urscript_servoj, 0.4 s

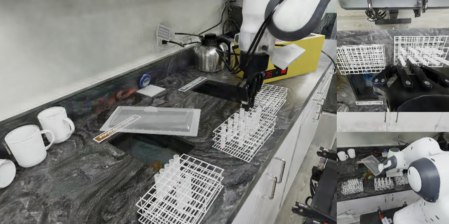R joints 11 -8 2 -153 2 145 5, 406 97 77, 0 0 -100, -10 100 0, 27. Camera 105 671 414, 66 -57 -49, -68 -73 -7
servoj([0.1921, -0.1431, 0.0396, -2.6666, 0.0338, 2.5375, 0.0907])
rq_move(178)

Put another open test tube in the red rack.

servoj([0.1921, -0.1327, 0.0396, -2.6667, 0.0338, 2.5471, 0.0907])
